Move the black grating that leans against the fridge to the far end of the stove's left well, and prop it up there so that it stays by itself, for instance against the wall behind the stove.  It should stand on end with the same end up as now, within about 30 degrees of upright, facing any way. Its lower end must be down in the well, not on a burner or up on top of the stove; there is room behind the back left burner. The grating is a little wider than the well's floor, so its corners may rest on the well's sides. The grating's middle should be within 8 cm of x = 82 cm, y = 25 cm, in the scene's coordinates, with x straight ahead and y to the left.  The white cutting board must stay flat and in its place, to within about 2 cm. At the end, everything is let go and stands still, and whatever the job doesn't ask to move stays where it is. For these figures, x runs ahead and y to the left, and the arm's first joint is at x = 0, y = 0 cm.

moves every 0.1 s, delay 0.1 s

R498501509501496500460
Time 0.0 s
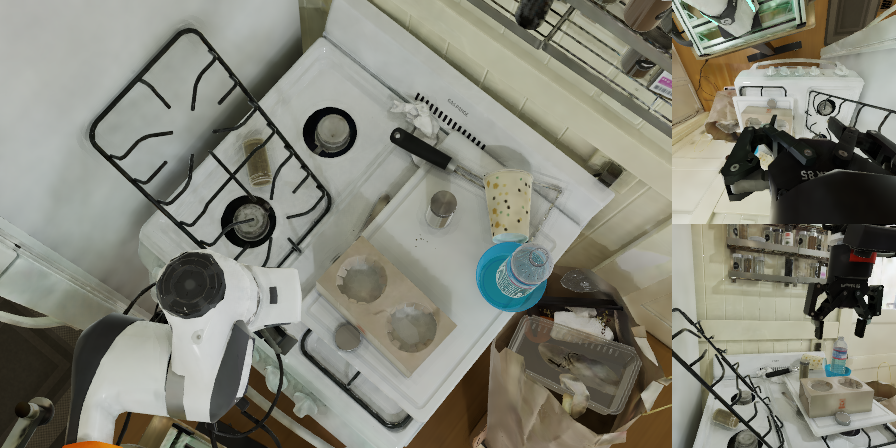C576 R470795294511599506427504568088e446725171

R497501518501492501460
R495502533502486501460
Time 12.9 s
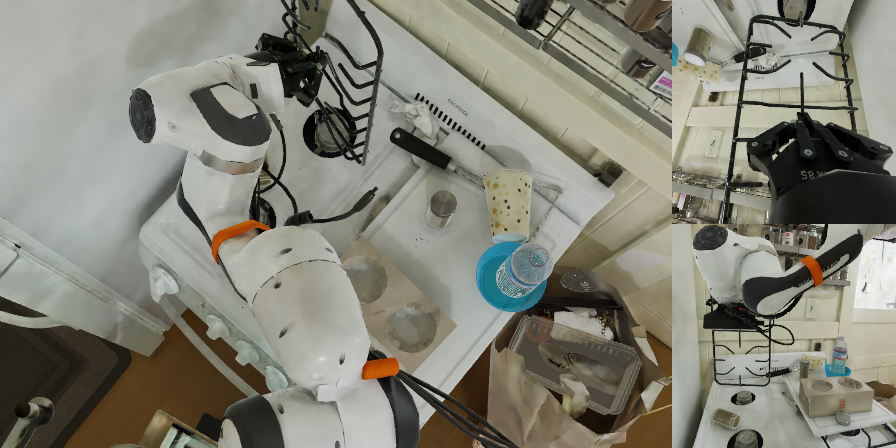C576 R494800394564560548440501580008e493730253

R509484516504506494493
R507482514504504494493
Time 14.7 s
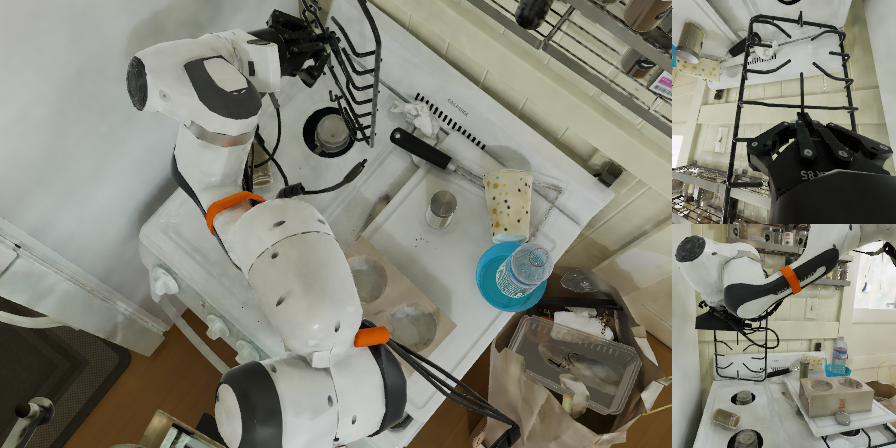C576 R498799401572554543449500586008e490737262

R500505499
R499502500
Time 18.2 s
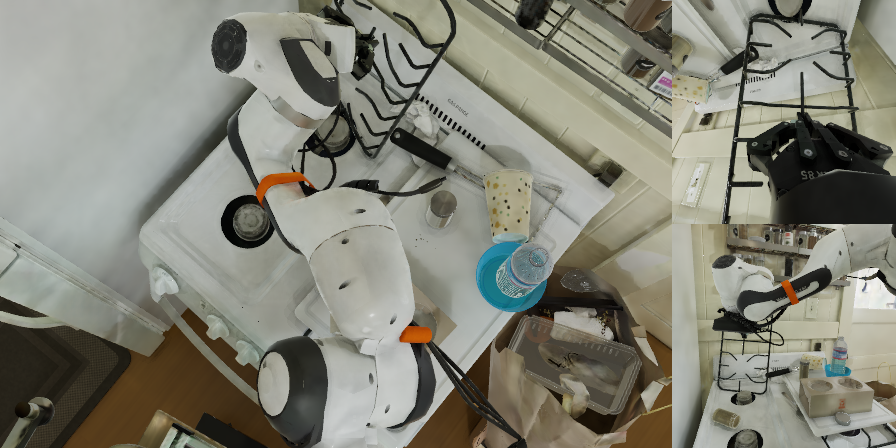C576 R513815407556574537448497586008e500747267

R500503501
R500503501
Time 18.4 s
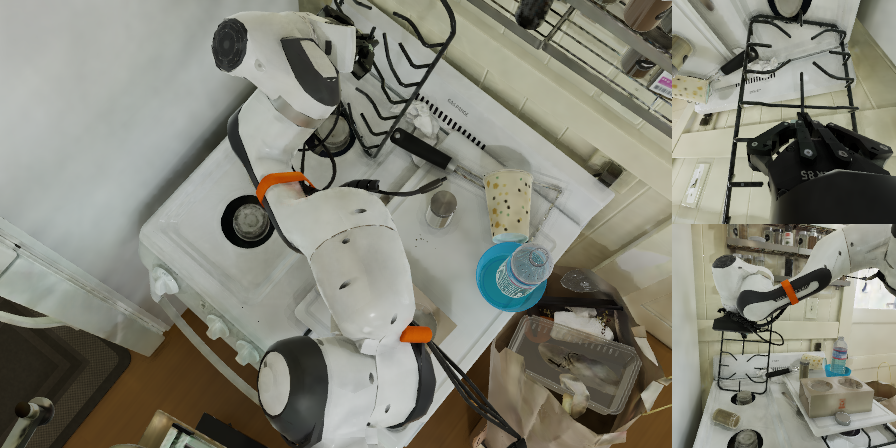C576 R513815407556574537448497586008e501747267

R500503500
R500503500
R500502500500500499515
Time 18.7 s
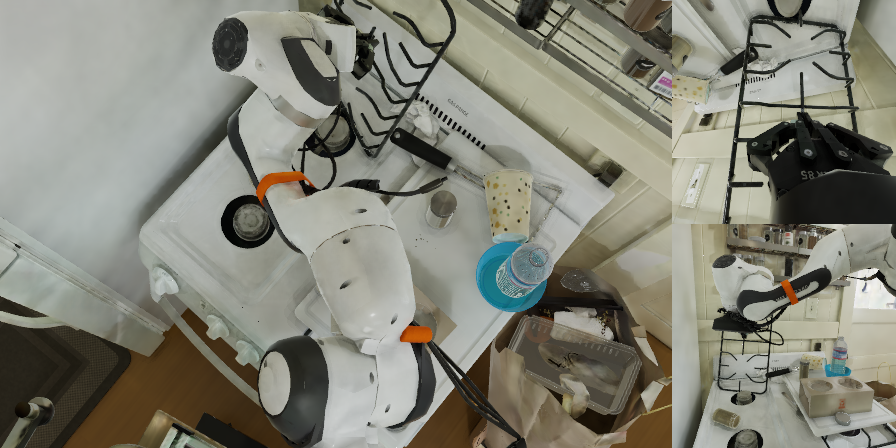C576 R513815407556574537448497586008e501747267

R500500499500500499515
R500500499500500499540
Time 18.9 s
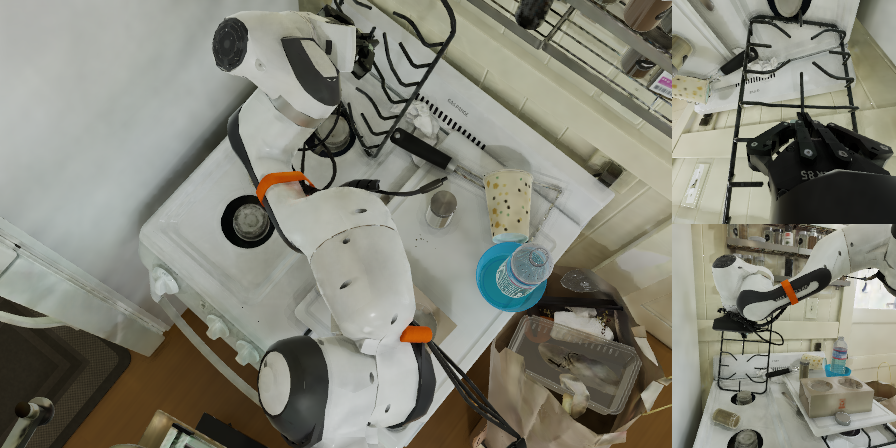C576 R513814408556574537449496586013e501747267

R497505497499499499533
R496509495498499499524
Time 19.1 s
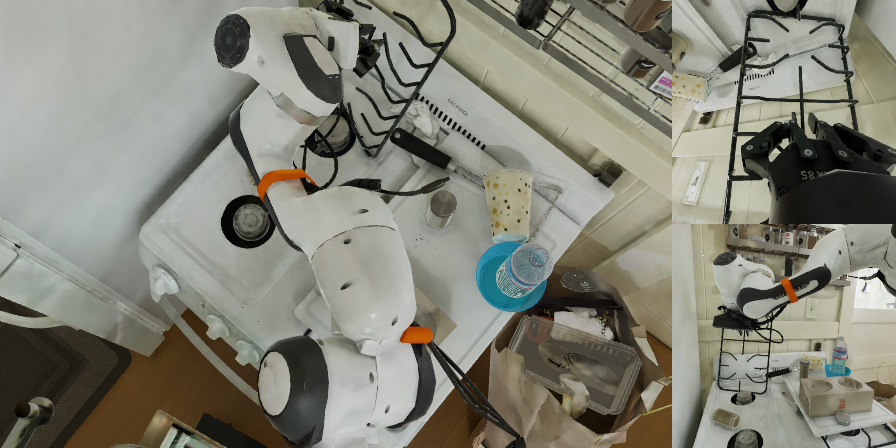C576 R514812408556574537449495586031e500747267

R495511495498499499515
R495511495498499499506
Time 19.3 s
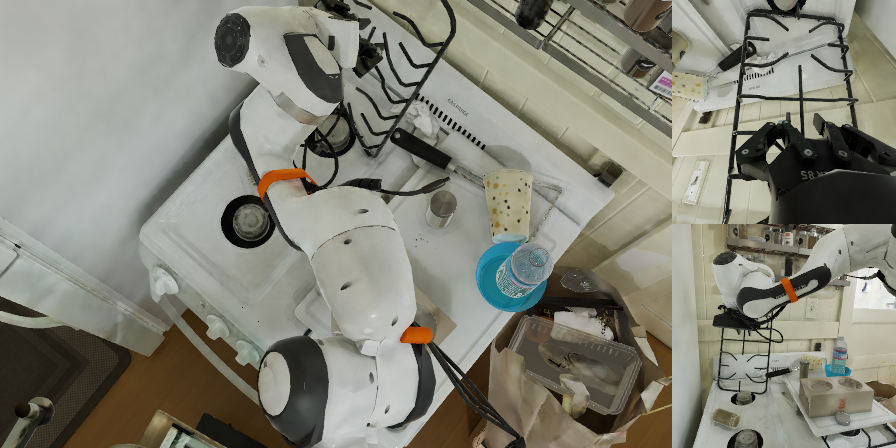C576 R514812409556574538449495586048e500747267

R495511495
R495511495
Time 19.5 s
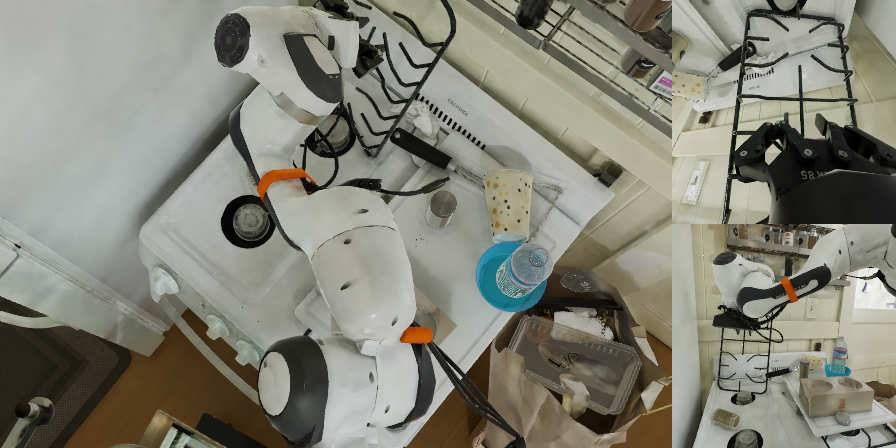C576 R514812408556574538449495586051e500747267

R497510495
R499506496
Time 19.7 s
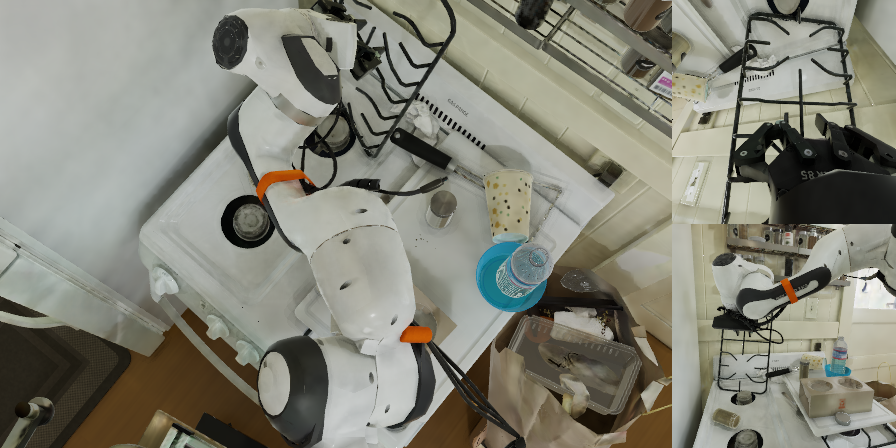C576 R513814408556574537448496585051e500747267

R501503498
R502500499
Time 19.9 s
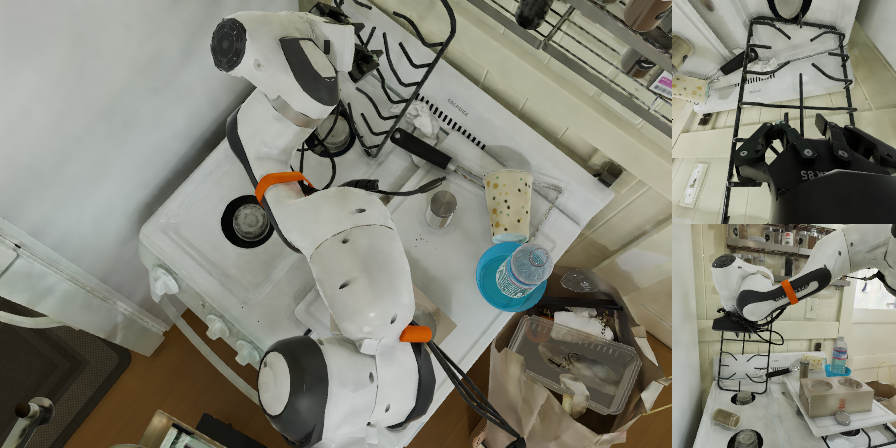C576 R512815407556574537448497585051e500747267

R502498500
R497492497
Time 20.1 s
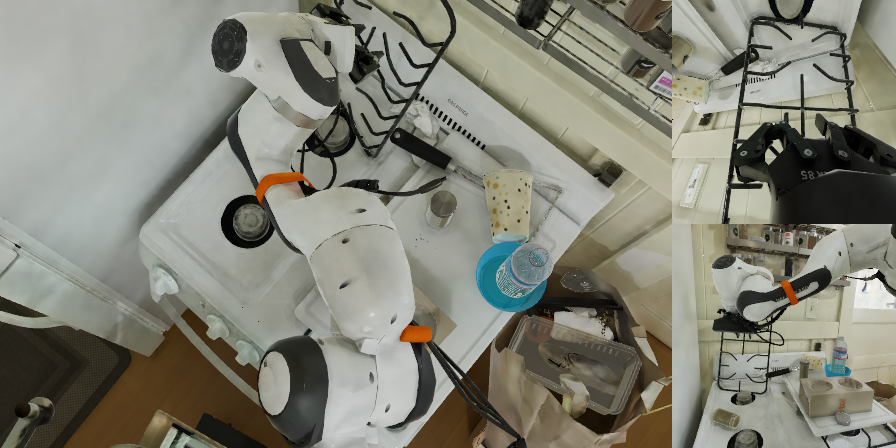C576 R513816407556574536448498585051e501747267

R492486495
R482473488501501500510
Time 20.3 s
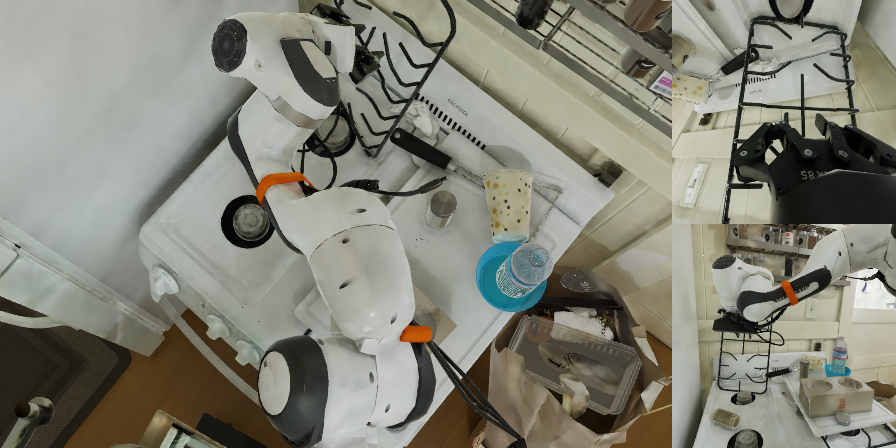C576 R513815407556574537448498585051e500747267

R473463482501501500510
R465454474500501500532
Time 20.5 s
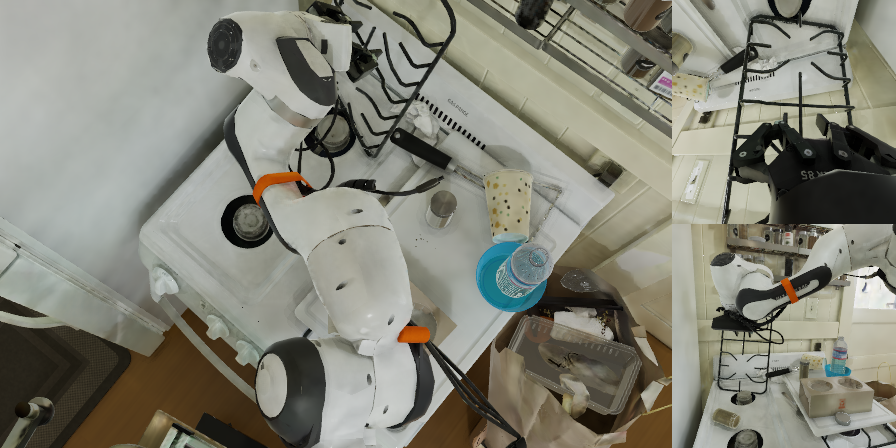C576 R511812407556574538447497585057e499745266

R462449468499502500525
R473462471499502500522
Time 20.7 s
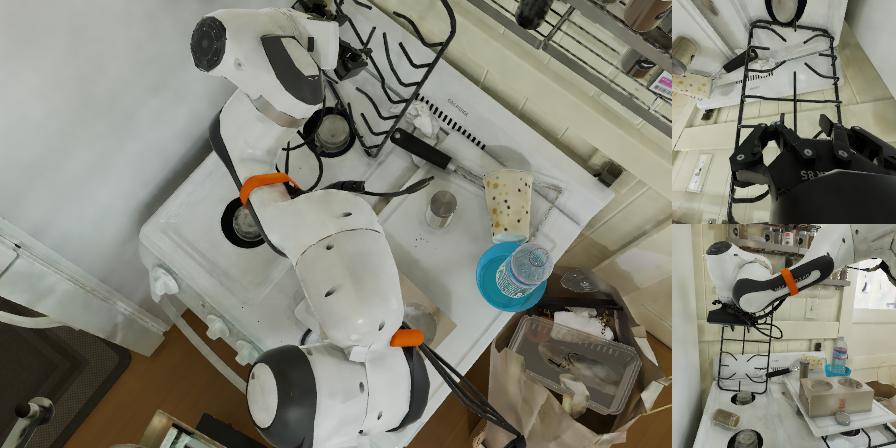C576 R505806405556573538447496585068e497742264

R485477477499502500513
R496493484
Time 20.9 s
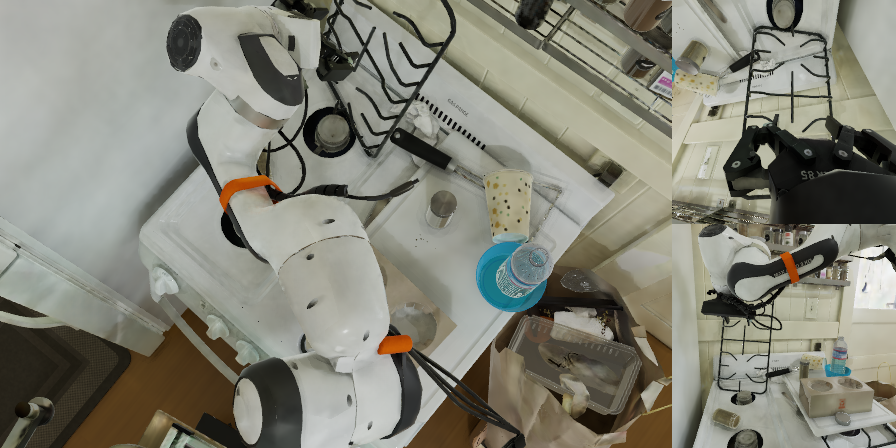C576 R500799402557573539447497585083e495738262

R501502488
R503504491499502503500
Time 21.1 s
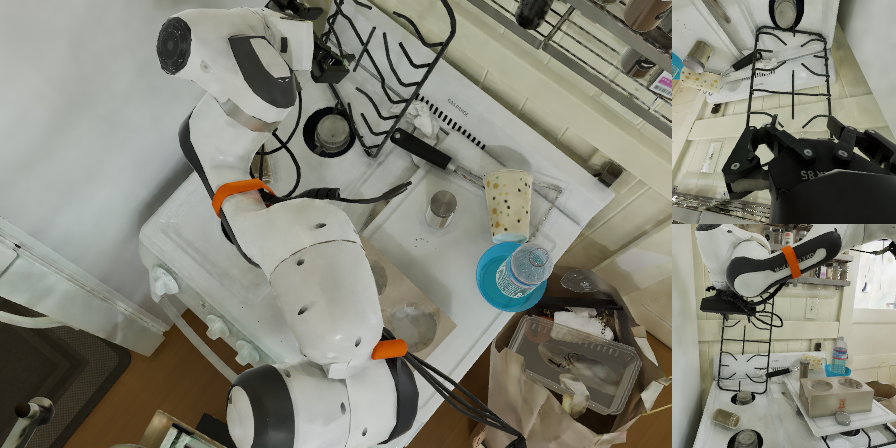C576 R500797401558572538447497585085e494736260

R502502492499502503500
R500499494
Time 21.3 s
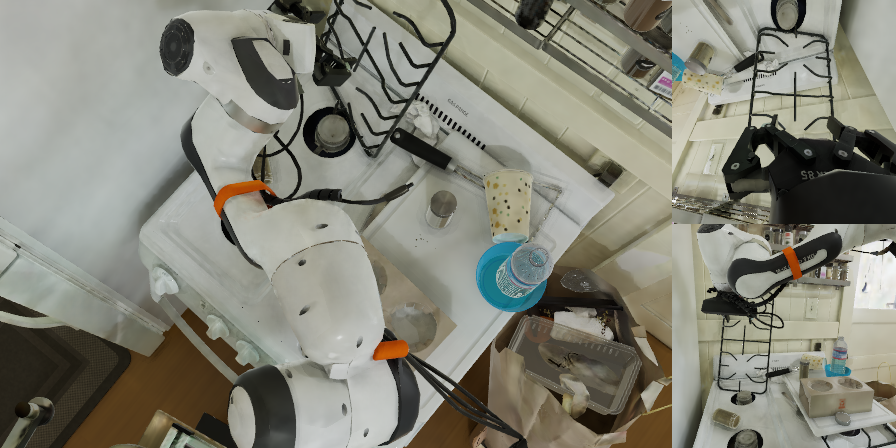C576 R501799400557573537448498585085e494736260

R498497496
R497497498
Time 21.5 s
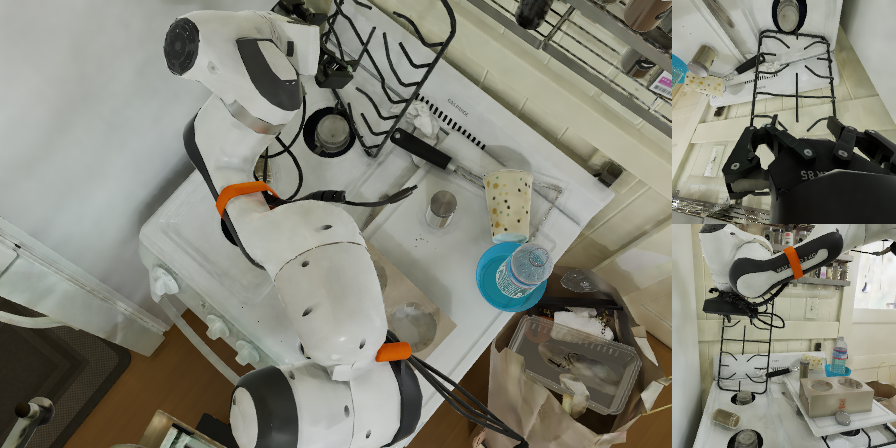C576 R501799399557574537448497586085e495736260

R497498499
hold
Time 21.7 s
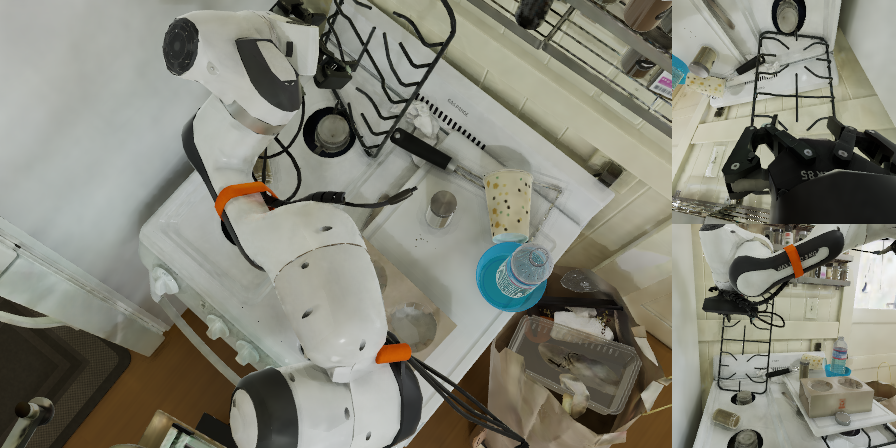C576 R500798399556574537448497586085e494736259

hold
hold
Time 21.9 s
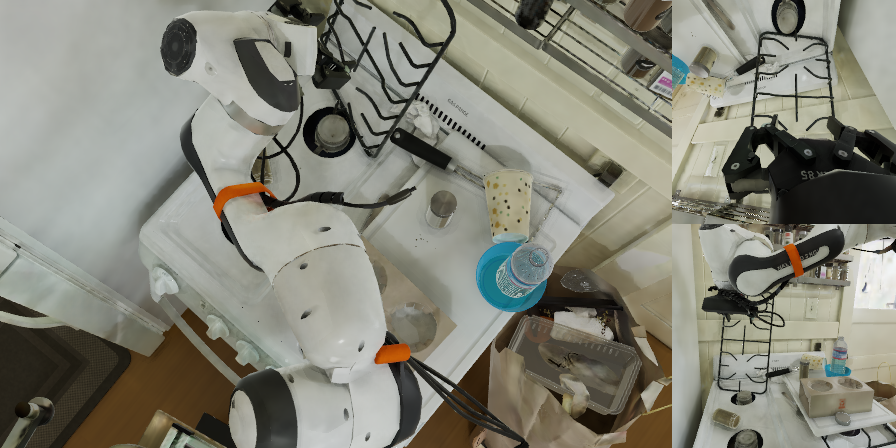C576 R500798399556574537448497586085e494735259

hold
hold
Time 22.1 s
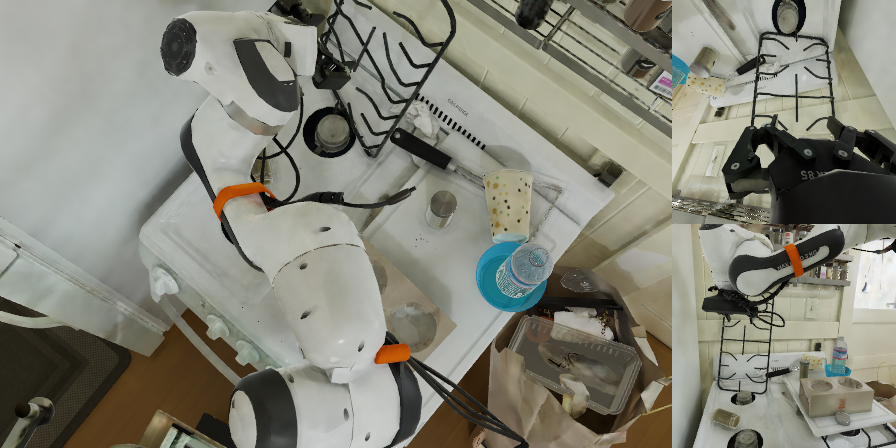C576 R500798399556574537448497586085e494735259

hold
hold
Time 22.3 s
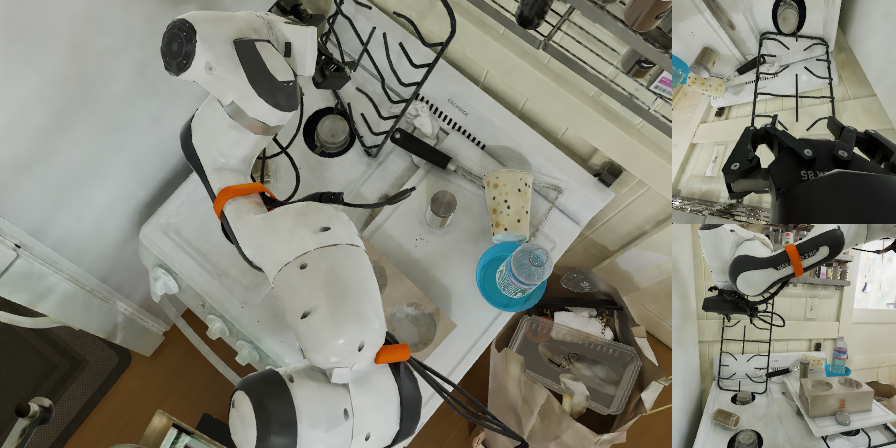C576 R500798399556574537449497586085e494735259

hold
hold
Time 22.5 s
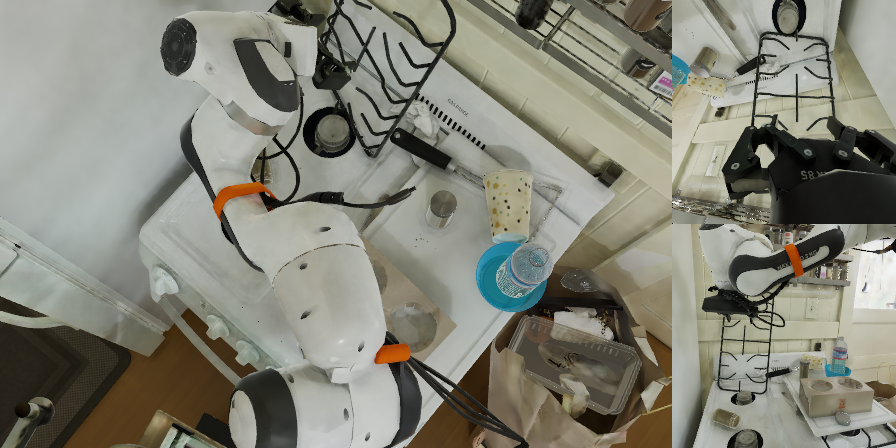C576 R500798399557574537449497586085e494735259

hold
hold
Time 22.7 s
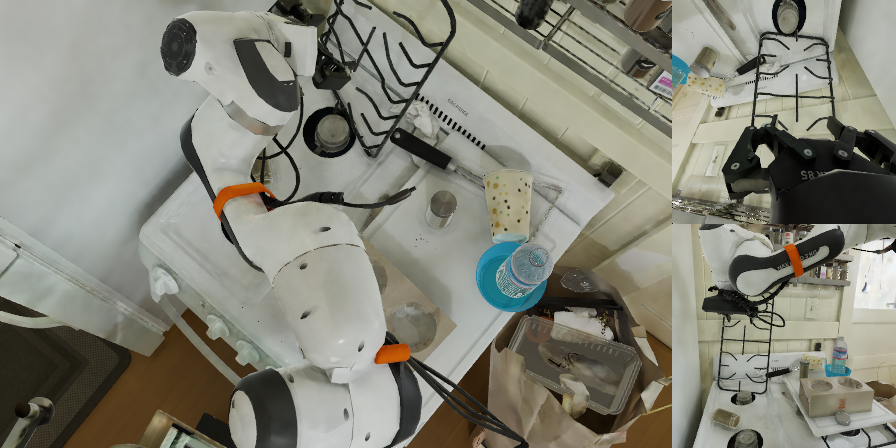C576 R500798399557574537449497586085e494735259

hold
hold
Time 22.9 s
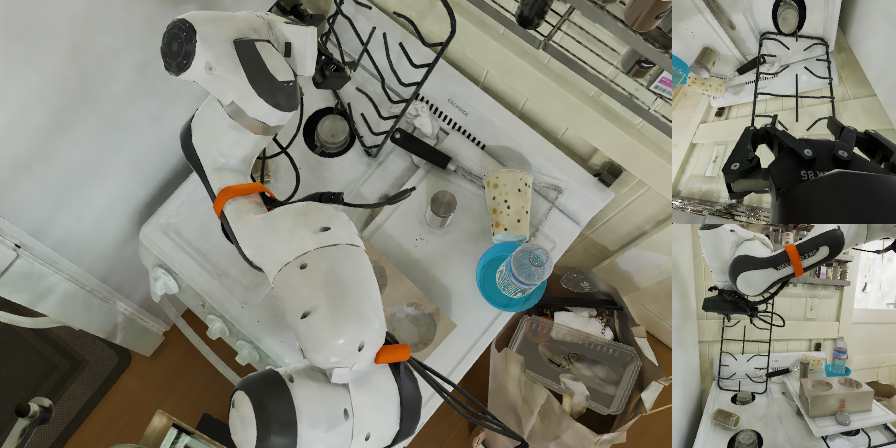C576 R500798399557574537449497586085e494735259

done
